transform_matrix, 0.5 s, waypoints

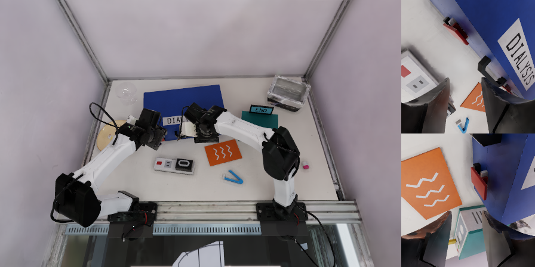R 308 -33 120, 35 7 -94, 93 6 35, 38. L 279 190 138, 53 4 -85, 75 -49 45, 40. Camera -179 -3 962, 50 3 -86, 0 -100 -3
right matrix: -0.080 0.935 0.346 0.308 0.996 0.059 0.072 -0.033 0.047 0.350 -0.935 0.120; gripper: 0.038
left matrix: 0.392 0.752 0.530 0.279 0.873 -0.485 0.041 0.190 0.288 0.447 -0.847 0.138; gripper: 0.040

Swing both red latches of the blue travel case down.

right matrix: -0.110 0.935 0.336 0.302 0.994 0.104 0.037 -0.037 0.000 0.338 -0.941 0.122
left matrix: 0.175 0.906 0.385 0.273 0.980 -0.197 0.018 0.206 0.092 0.375 -0.923 0.126
